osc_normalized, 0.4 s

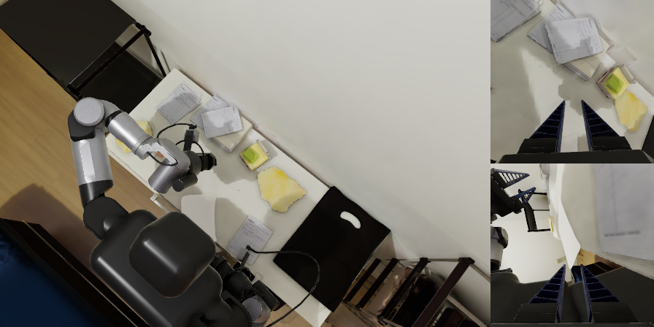R 102 -17 13, 20 92 -34, -8 -33 -94, 31. L 343 167 77, 50 4 -87, 56 -78 29, 35. Camera 166 -156 1332, 19 16 -97, 64 -77 0

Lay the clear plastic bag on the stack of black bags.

[0.037, 0.149, -0.053, 0.002, -0.002, -0.004, 0.44, 0.164, 0.507, 0.039, -0.316, -0.309, -0.100, 0.35]
